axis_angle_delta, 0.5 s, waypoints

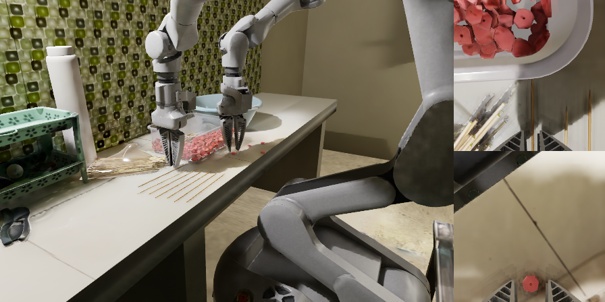R 471 -13 27, 0 0 -100, 57 82 0, 23. L 556 201 28, 0 0 -100, -100 9 0, 9. Camera -26 877 390, 47 -81 -35, -86 -51 0

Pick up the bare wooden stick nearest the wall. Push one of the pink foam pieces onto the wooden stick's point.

right position: 0.0 0.0 -1.1; rotation: 0.82 -0.48 -0.31 0.1; gripper: 2.3
left position: -0.1 -0.1 -1.5; rotation: -0.60 0.32 0.74 0.2; gripper: 0.9
